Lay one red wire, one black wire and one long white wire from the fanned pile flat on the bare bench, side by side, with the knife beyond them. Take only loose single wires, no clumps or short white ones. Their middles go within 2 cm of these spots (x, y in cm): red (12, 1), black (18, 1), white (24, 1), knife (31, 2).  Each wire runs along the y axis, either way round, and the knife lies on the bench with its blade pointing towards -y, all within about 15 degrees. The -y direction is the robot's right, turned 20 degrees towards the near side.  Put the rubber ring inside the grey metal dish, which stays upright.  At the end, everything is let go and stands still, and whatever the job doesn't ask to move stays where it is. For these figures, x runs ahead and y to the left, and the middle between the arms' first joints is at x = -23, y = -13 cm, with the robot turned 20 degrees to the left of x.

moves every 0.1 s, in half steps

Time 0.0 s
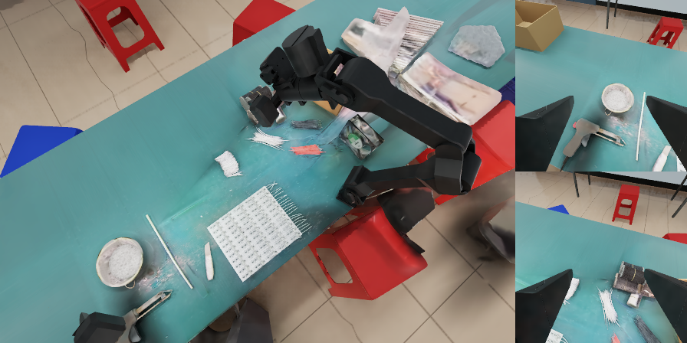C571 R504624349437564544556498583087 L417622218435562544555499584086

L512512506496504498500
L521524512491508494500
L543546525482518489492
L559562533475524483492
L578582542470530480489
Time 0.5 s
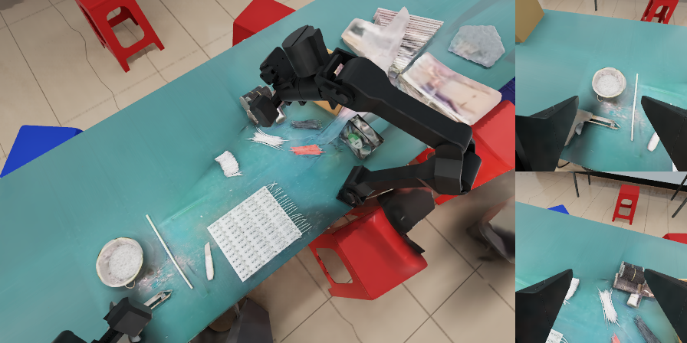C571 R504624349437564544556498583087 L425630223445571544564502577075

L586592546466534478495
L591596549463536477490
L593594551462536476500
L591596549465534476491
L590598548469532478500
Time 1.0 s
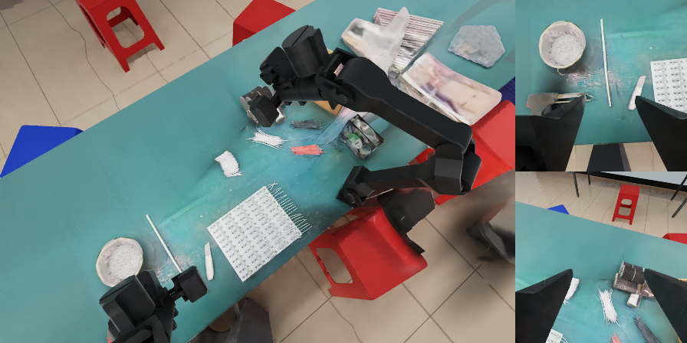C571 R504624349437564544556498583087 L450656236475592529586507550057

L584604542467532479489
L577606540464534479495
L560596530467532479492
L544584522470532480500
L524558512479522486495
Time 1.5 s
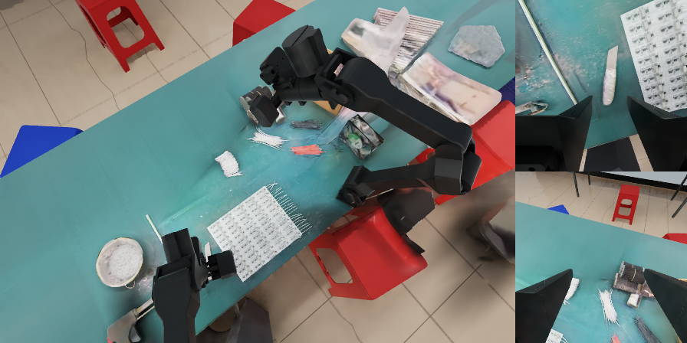C571 R504624349437564544556498583087 L465680243497600506597501524042

L513538508486514491500
L505516504495506496500
L501506502
hold
hold
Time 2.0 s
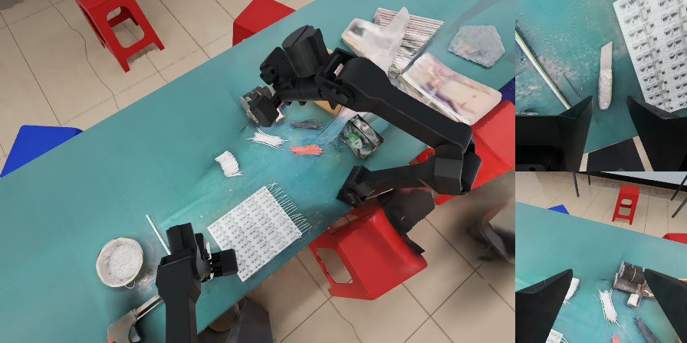C571 R504624349437564544556498583087 L466683244500600502598500520040

hold
L500516500
L496534498
L496548498
L494554499
L497542500
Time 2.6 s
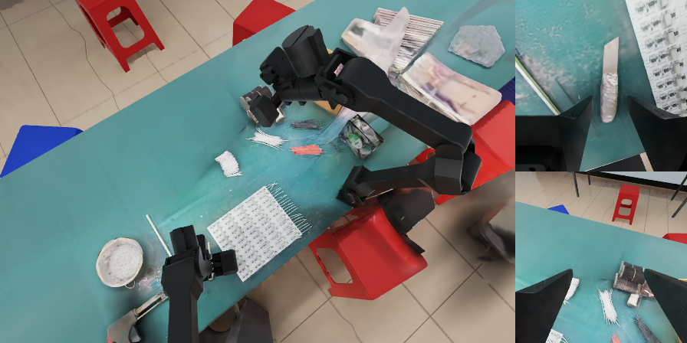C571 R504624349437564544556498583087 L465693244500600502598500520040

L500528500
L500512503500498500460
L500504500500498500460
L503500500500500500474
L500496500501500502483
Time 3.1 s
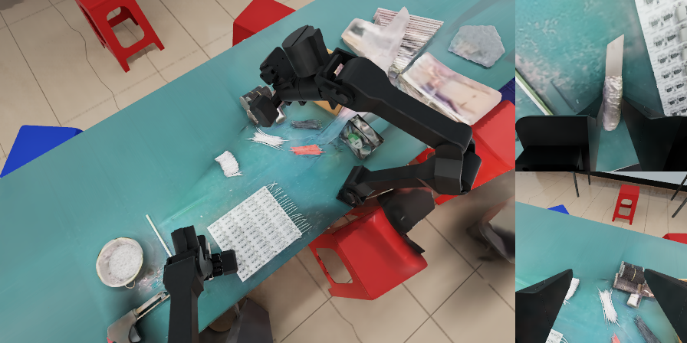C571 R504624349437564544556498583087 L465695244500600502598500520017

L497496500500500500483
L497498500500500500483
hold
hold
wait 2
L500484500
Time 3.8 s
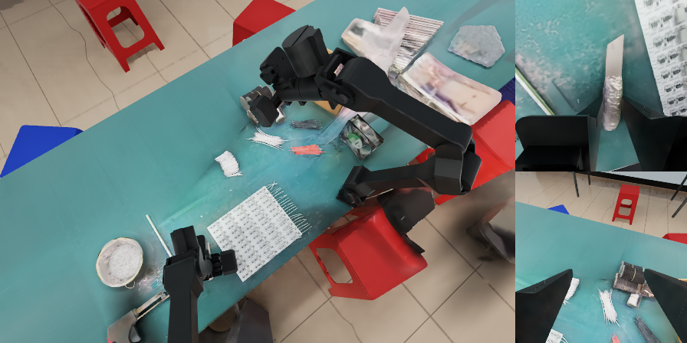C571 R504624349437564544556498583087 L465694244500600502598500521017

L501468502
L492446519504516509490
L481434534507530520490
L460436567513546530490
L447448589512556536490
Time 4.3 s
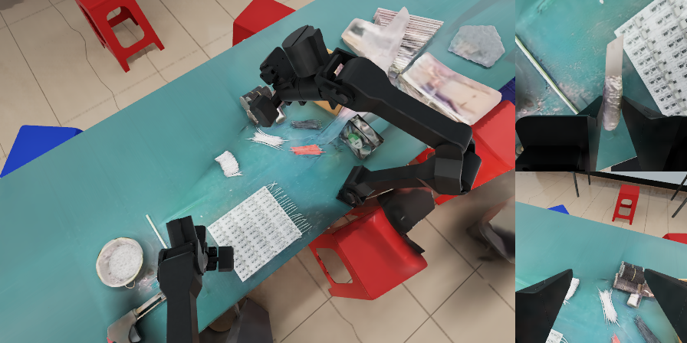C571 R504624349437564544556498583087 L460681253487599510599514498017

L437472607511554534490
L436488615510546530490
L434498619513544530490
L433502617512548533490
L433504617512552533490
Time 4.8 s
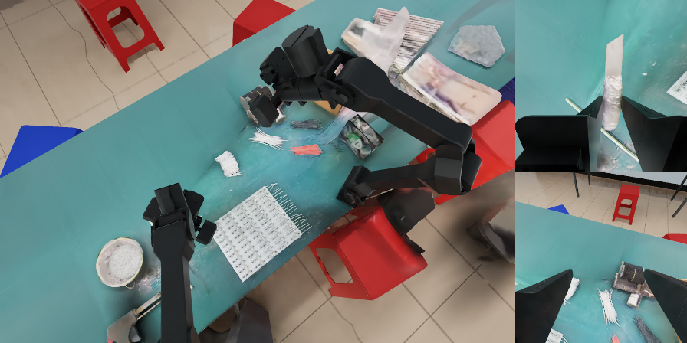C571 R504624349437564544556498583087 L445679279469591528585539464017

L436502618512552533490
L436502615511546532490
L438504614510542530490
L448512594507534522490
L460516577506528518490
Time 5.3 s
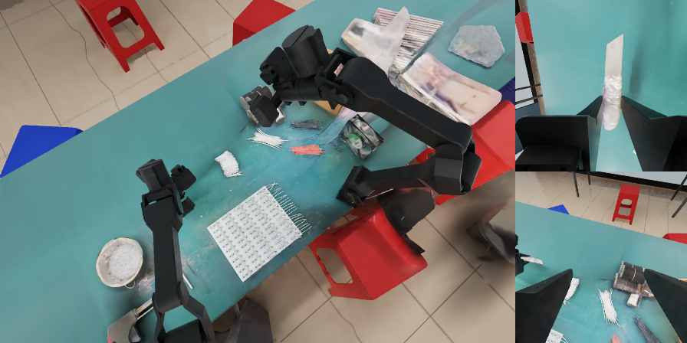C571 R504624349437564544556498583087 L428682308462578550550562440017

L469526558504516509490
L474532552502506503490
L480528537
L485522524
L491516514
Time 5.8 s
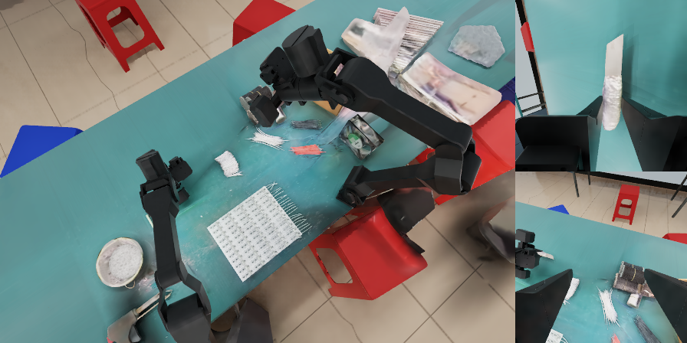C571 R504624349437564544556498583087 L423688317463576553546564439017

L493514510
L496508505500500500514
L498504501500500500513
L502500499500500500512
hold
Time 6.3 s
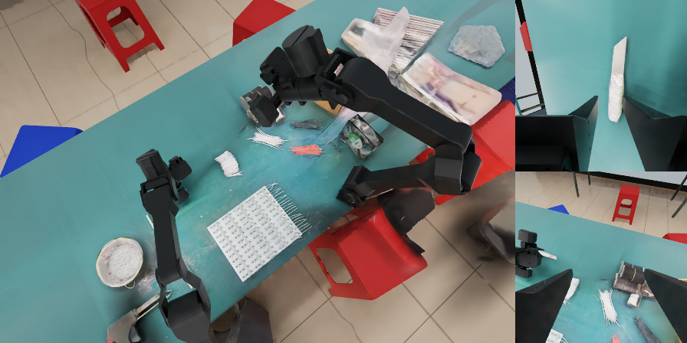C571 R504624349437564544556498583087 L422690318463577553546564439028

hold
hold
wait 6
L504488492
L512476486
L511454472504488489500
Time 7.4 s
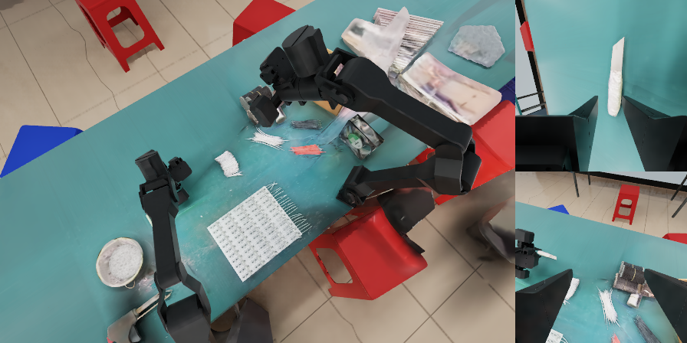C571 R504624349437564544556498583087 L423688317463577552546564439028

L509440461508478477500
L496458421510470470500
L484480388510470470500
L478498370510468470496
L479500371511468467500
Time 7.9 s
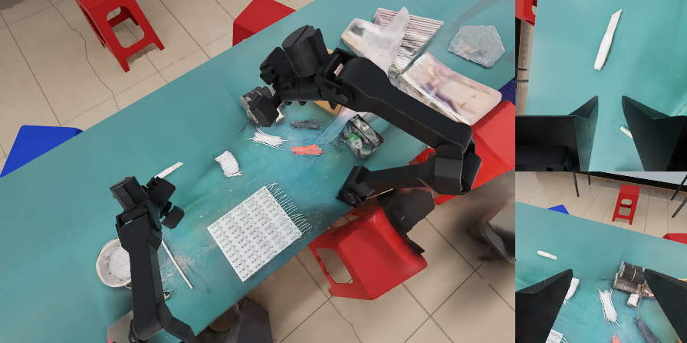C571 R504624349437564544556498583087 L421679296468581550572555457027

L479496371512466466494
L481500370511466467500
L478500370510468470500
L479500371510468470500
L481504370512468469500
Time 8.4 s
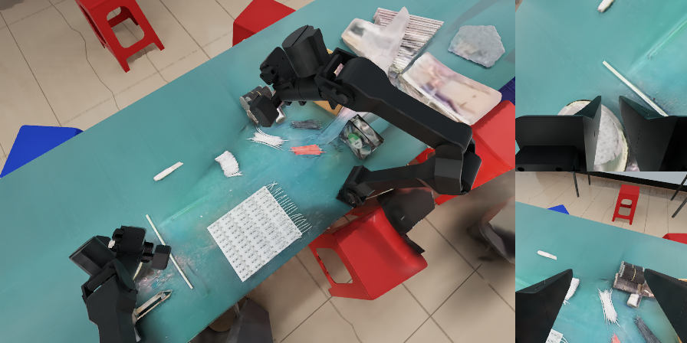C571 R504624349437564544556498583087 L415678260477584550594532489021

L481506370512466469500
L483512373512468469494
L483514376509468468494
L485516396508472474500
L490514416508476477500
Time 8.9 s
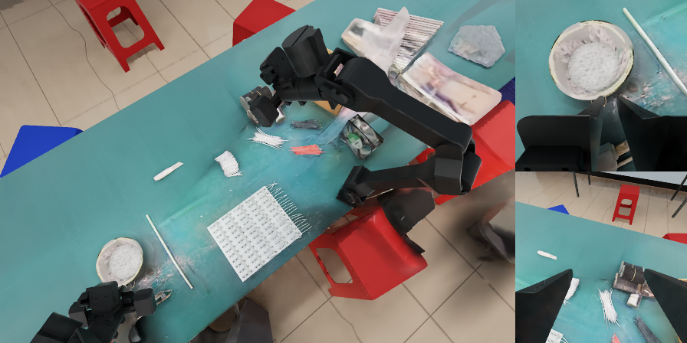C571 R504624349437564544556498583087 L411681230485584551598507518016

L495510446506484485500
L497506465503490490500
L499502486
L499500496
hold
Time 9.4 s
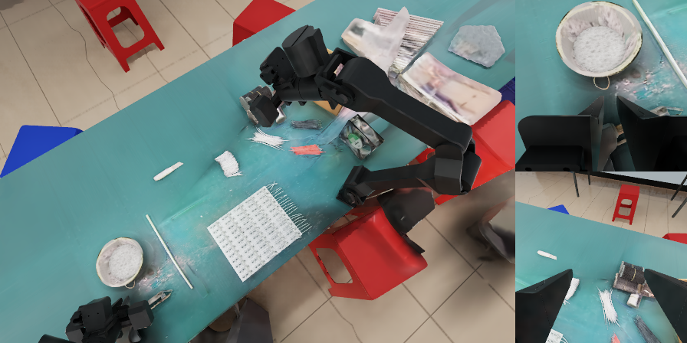C571 R504624349437564544556498583087 L411682224487584552597501524015

hold
L498512514
L498526524501498502500
L499538528
L496542528
L493538525
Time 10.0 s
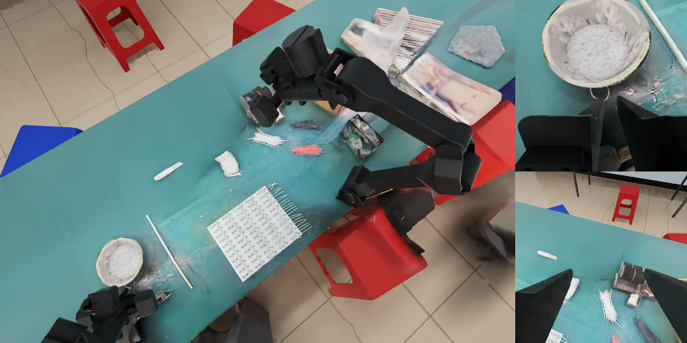C571 R504624349437564544556498583087 L410690230486584553597501524015

L493536520
L496524515
L497516510
L498506504
hold
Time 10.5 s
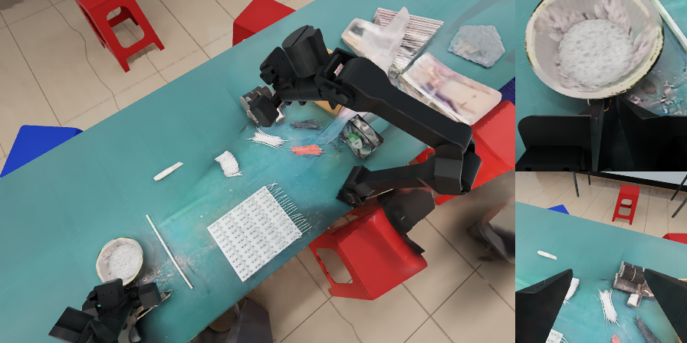C571 R504624349437564544556498583087 L409694233486584553597501524015

hold
hold
L500500500500498500484
L500500500500498500484
hold
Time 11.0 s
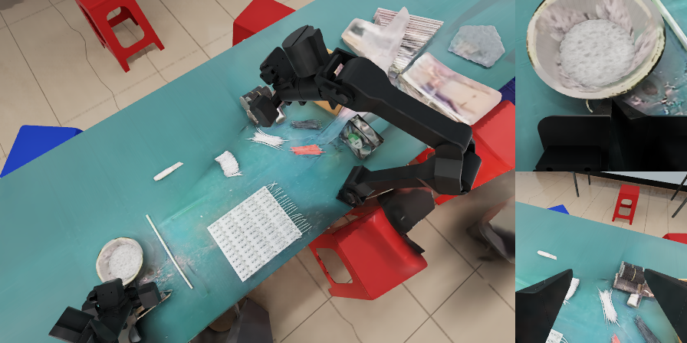C571 R504624349437564544556498583087 L409694233485584552597501525000

hold
hold
hold
L502492493
L506484488
L512474479
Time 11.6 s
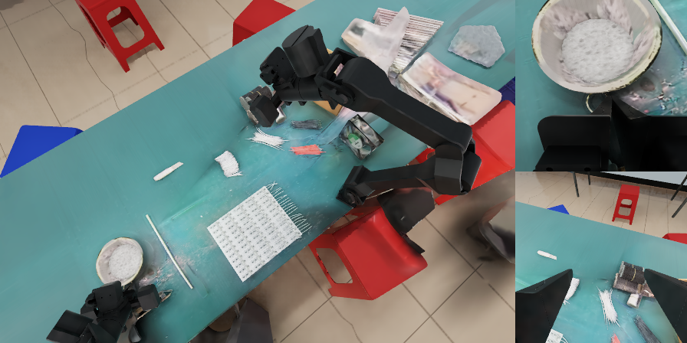C571 R504624349437564544556498583087 L410692231485584552597501526000

L515466474
L515452474
L513442478
L507446490
L502458499
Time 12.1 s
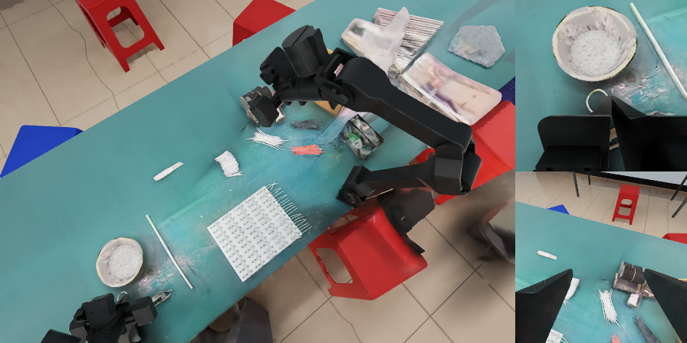C571 R504624349437564544556498583087 L412681226485584552597501526000

L501478502
L500492500
hold
hold
L494498519
L487498537
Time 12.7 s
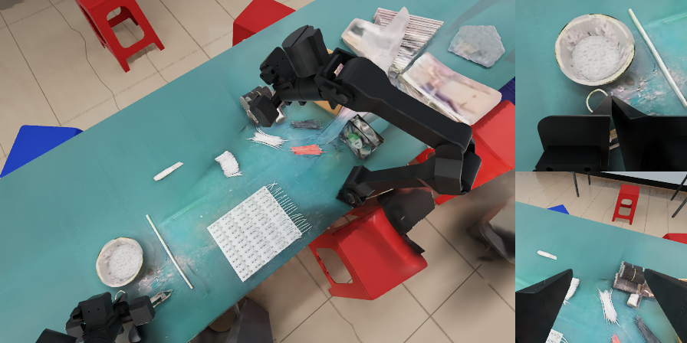C571 R504624349437564544556498583087 L412679228485584552597501525000

L475498566
L467500587
L471518581
L476534565
L483546540
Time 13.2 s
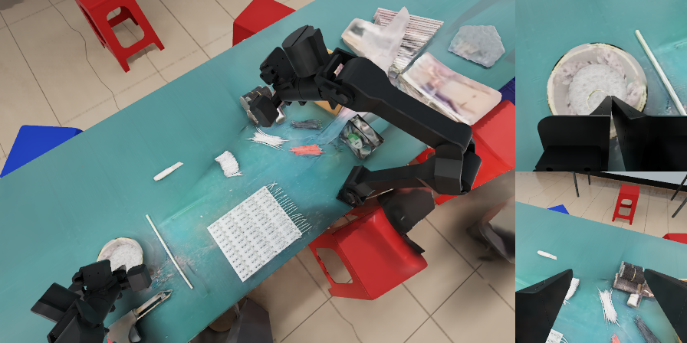C571 R504624349437564544556498583087 L406684245486584552597501525000

L487548527
L495536514
L496524505
L498510501502500499514
L500504500502500499513
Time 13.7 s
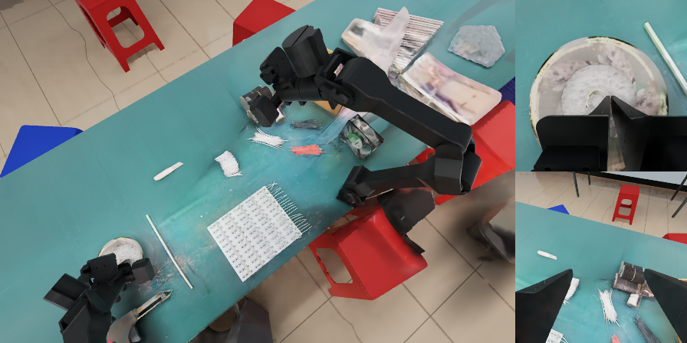C571 R504624349437564544556498583087 L404690248486584553597501525009

L502500499500500500511
hold
hold
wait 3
L499486496
L502472493
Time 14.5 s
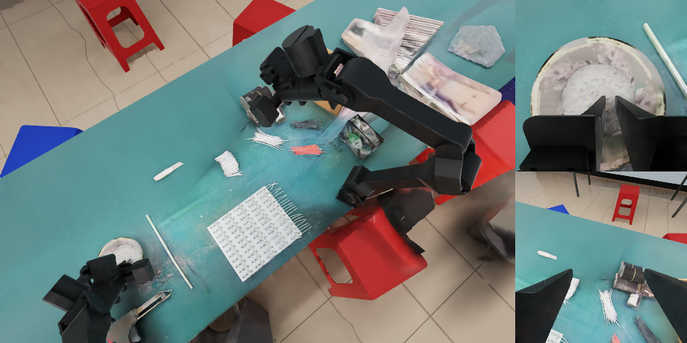C571 R504624349437564544556498583087 L405690248486584552597501525011

L507450482500494500506
L511434472503488500506
L519422446504464502527
L527422423506442501524
L533426413504432499536
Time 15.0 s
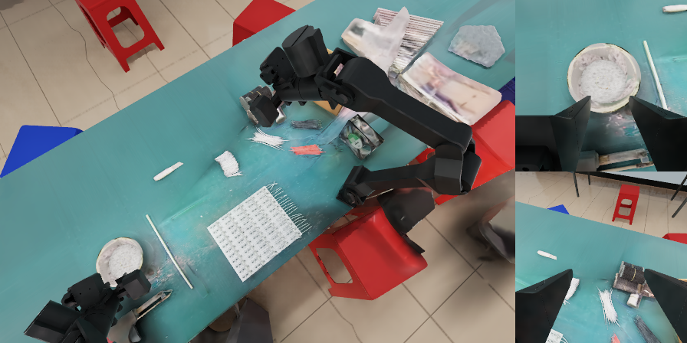C571 R504624349437564544556498583087 L409671235470582548586501552049

L530428413504432499520
L525438427504442502527
L523450438504452502512
L516466458503470500512
L510476473502480499500
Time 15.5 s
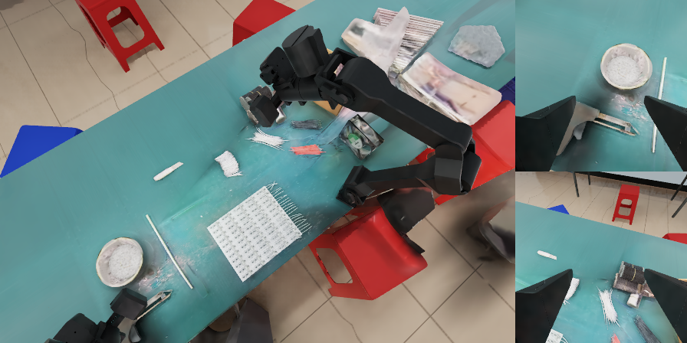C571 R504624349437564544556498583087 L414658220453581535558499582084

L504490489500490500500
L500496497
hold
hold
hold
R503516500498496494500
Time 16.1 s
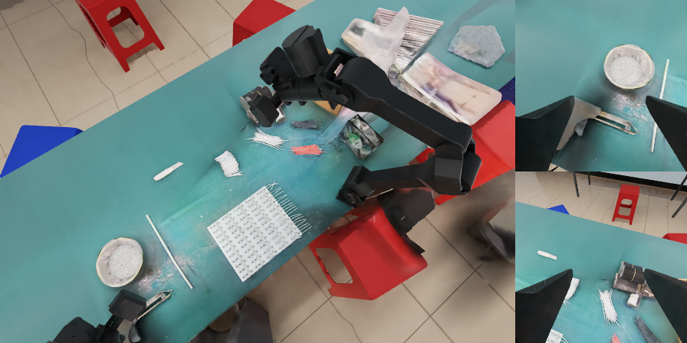C571 R504624349437564544556497583087 L414657219451581533555499584085

R506530501496492488500
R513558500495482476495
R518578501493476468495
R525606504489470458494
R528620504487466452500
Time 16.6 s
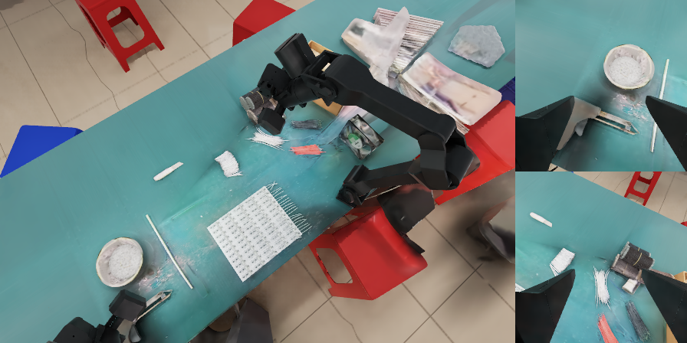C571 R508642349449581529538492592077 L414657219451581533555499583085

R530628503487466452493
R528628501488466454500
R527626503487466452494
R522624503486464448500
R517602502487466452495
